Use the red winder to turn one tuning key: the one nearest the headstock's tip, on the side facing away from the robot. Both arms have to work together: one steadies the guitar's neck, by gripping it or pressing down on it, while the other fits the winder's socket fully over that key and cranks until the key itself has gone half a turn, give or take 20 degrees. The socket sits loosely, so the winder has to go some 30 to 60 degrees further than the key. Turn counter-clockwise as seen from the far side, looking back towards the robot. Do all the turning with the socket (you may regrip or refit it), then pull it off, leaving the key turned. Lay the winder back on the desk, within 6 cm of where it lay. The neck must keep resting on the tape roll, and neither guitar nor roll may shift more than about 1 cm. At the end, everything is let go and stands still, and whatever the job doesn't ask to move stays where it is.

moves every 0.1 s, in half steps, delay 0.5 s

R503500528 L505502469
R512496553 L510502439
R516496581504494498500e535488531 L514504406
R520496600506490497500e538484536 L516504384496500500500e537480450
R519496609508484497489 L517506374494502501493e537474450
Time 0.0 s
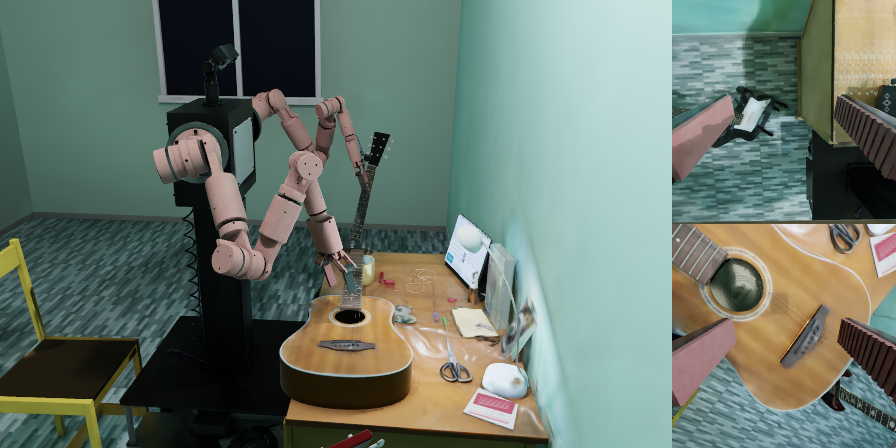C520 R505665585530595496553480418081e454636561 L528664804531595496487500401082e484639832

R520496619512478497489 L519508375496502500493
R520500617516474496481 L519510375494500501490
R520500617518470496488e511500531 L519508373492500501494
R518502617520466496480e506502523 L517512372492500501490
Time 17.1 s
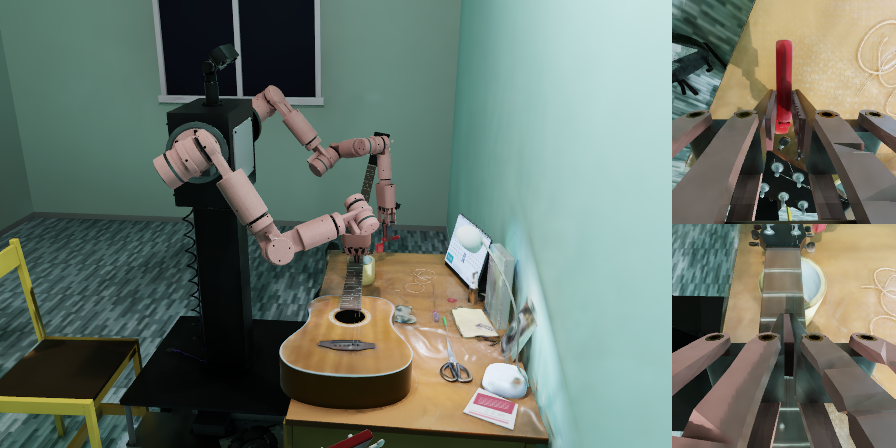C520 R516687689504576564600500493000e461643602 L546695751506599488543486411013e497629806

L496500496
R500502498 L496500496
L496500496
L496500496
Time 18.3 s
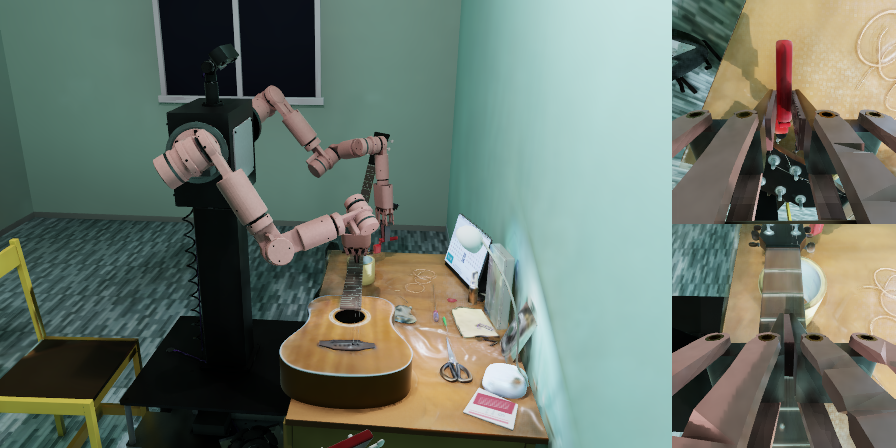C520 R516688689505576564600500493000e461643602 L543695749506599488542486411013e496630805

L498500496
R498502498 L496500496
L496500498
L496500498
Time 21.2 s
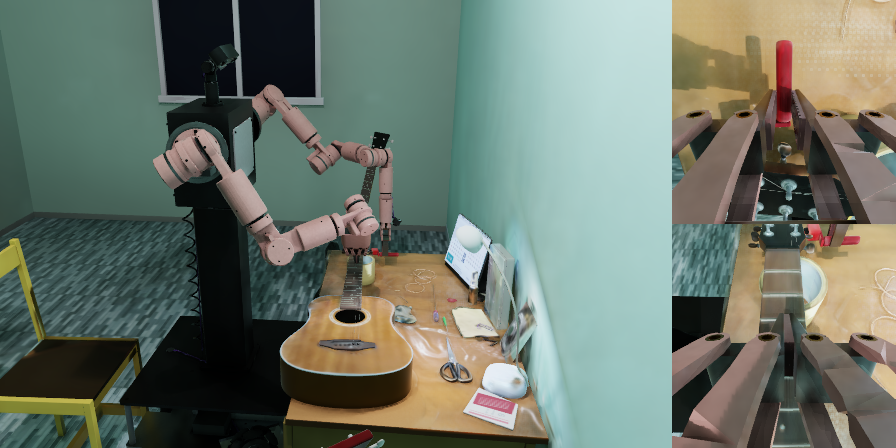C520 R516688689505576565600500493000e460644602 L542703735500599486498486401013e499624794

L496502502
hold
hold
hold
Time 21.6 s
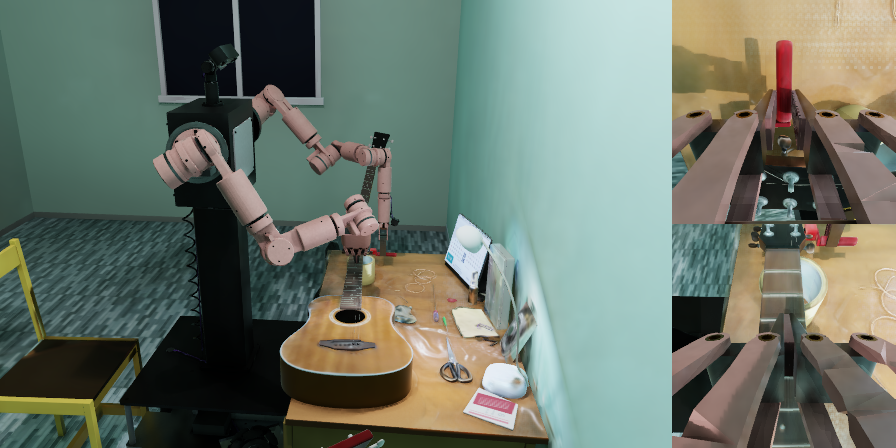C520 R516688689505576565600500493000e460644602 L540702734499599486493486401013e499625795

L500512504
L503526506
L501530514
L502526522
L501518530
L502512536
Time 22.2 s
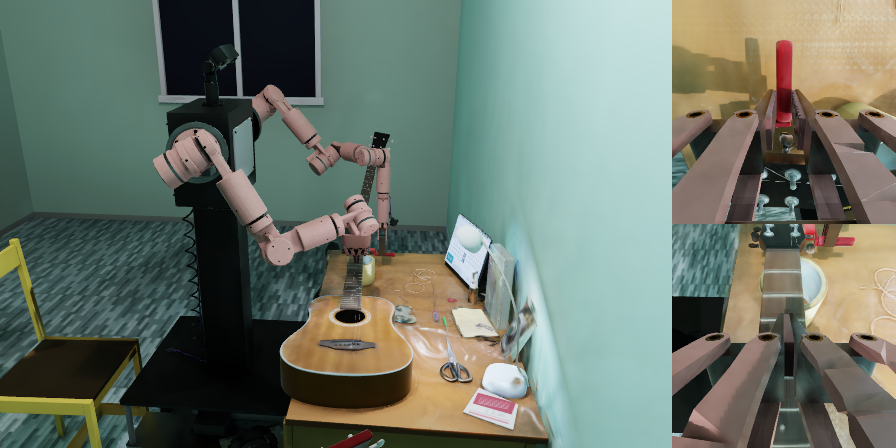C520 R516688689505576565600500493000e460644602 L539703735499599486493486401013e498626796

L502504536
R500504500 L502496536
L504486534
L503478530
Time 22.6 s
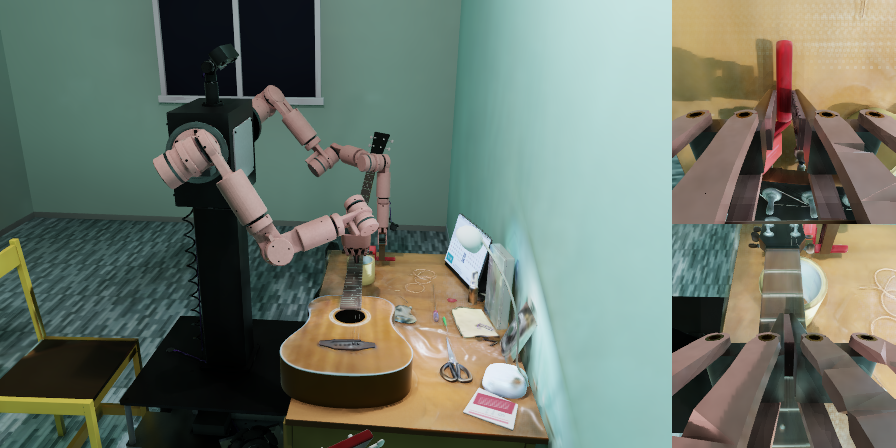C520 R516688689505576565600500493000e460644602 L540708738499599486492486401013e497628798

L502472520
L501468514
L502466502
L502466496
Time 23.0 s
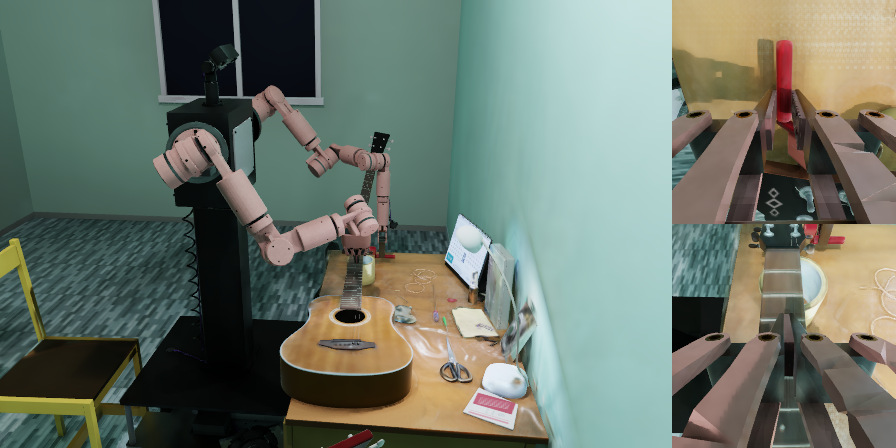C520 R516688689505576565600500493000e460644602 L540708746499599486492486401013e497629804

L499474492
R500500498 L501482488
L501492494
hold
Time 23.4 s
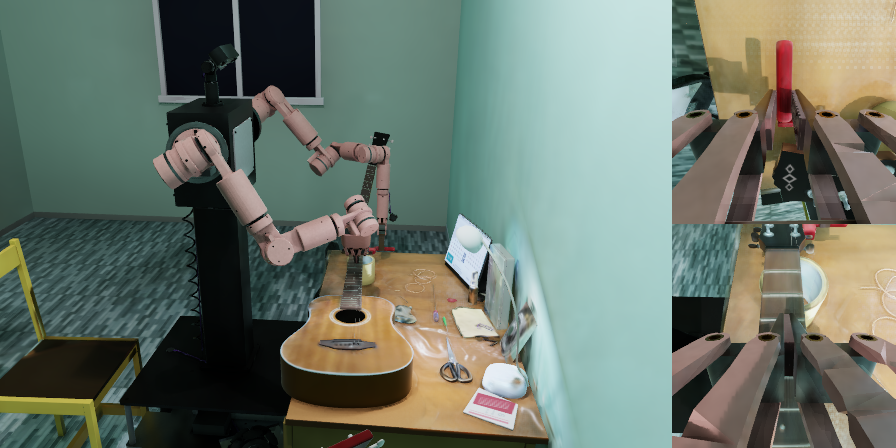C520 R516688689504576565600500493000e460644602 L540703750499599487493487401013e498629808

hold
hold
L502502502
L508504503
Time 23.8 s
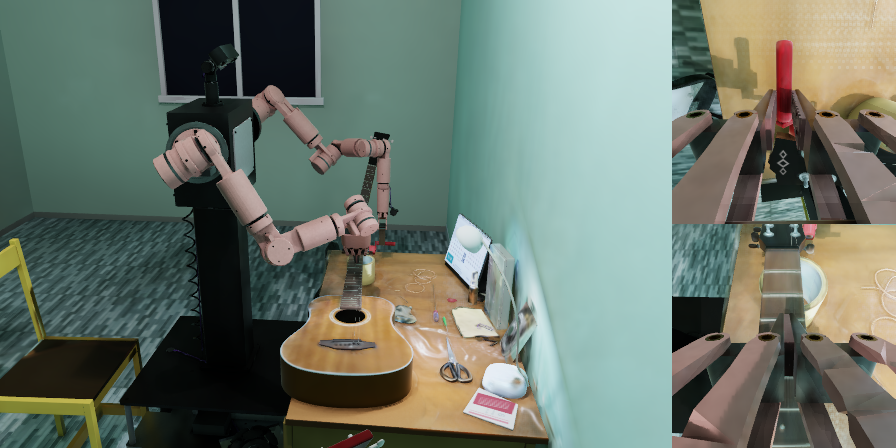C520 R516688689505576565600500493000e460644602 L540698748499599487492487401013e499627807

L514504503
L516502500
L520498496
L523494494
L525490493
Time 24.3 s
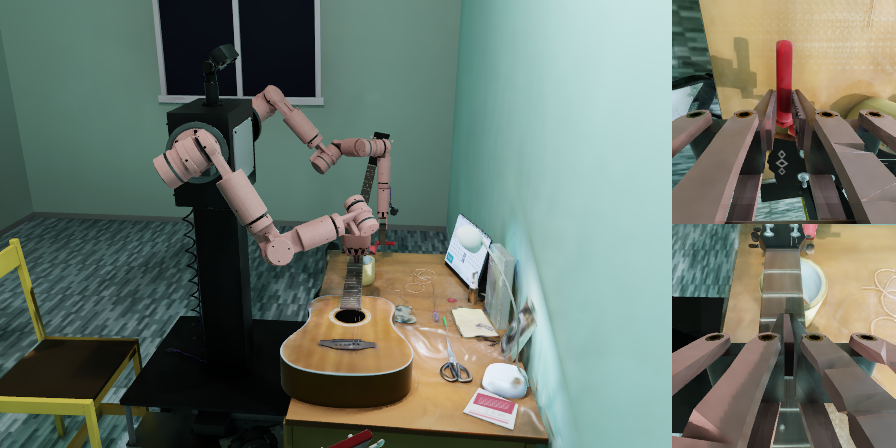C520 R516688689505576565600500493000e460644602 L541698748499599487492487401013e499626807

L527488491
L529488473498494500490
L529488455496486498490
L516492426492478497490
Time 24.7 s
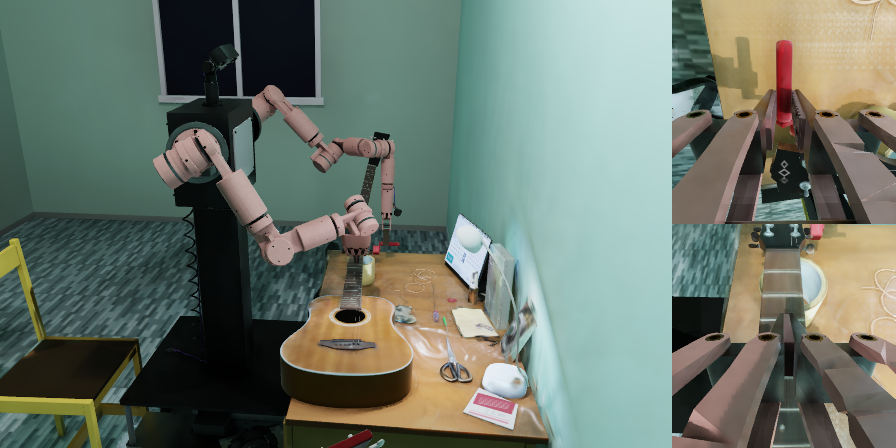C520 R516688689505576565600500493000e460644602 L545698748499599487492487401013e501624805

R500502498 L506496405490470497490
L499500394488468497490
L493504390488468497490
L487508391488468499490
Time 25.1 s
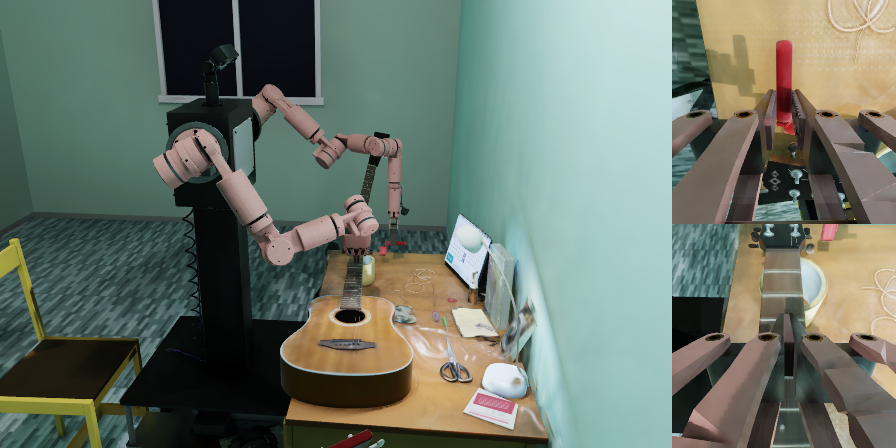C520 R516688689505576565600500493000e460644602 L551696744500599486496486401013e503619799

L485512391490468499490
L484516403492472497490
L483518415492476497490
L484522443494484499490
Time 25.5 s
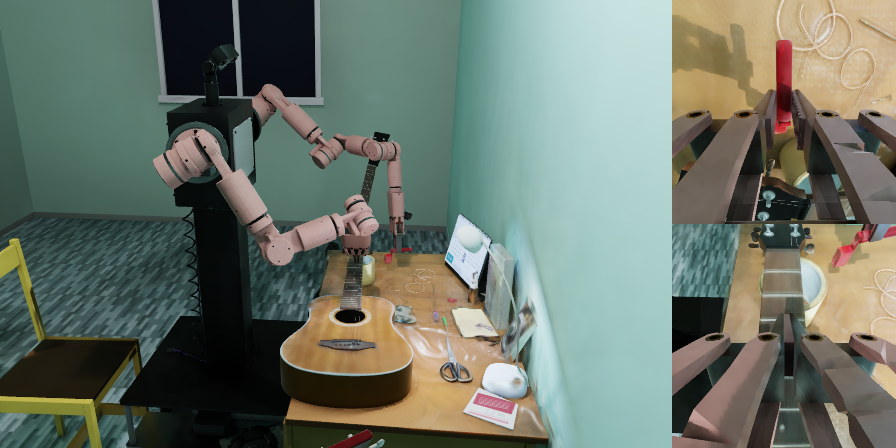C520 R516688689505576565600500493000e460644602 L552696724506597478519477404013e500617787

L486522463494492499490
L492514483
L496506498
hold
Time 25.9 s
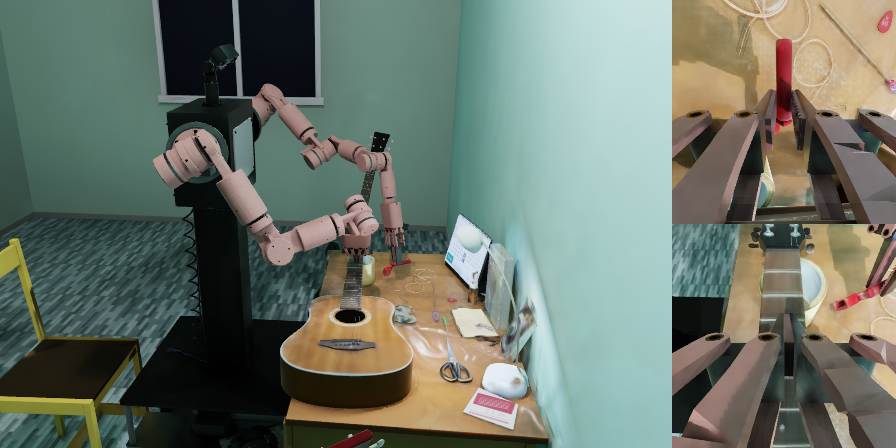C520 R516688689505576565600500493000e460644602 L550699703514595473541470414013e495616774

hold
hold
hold
hold
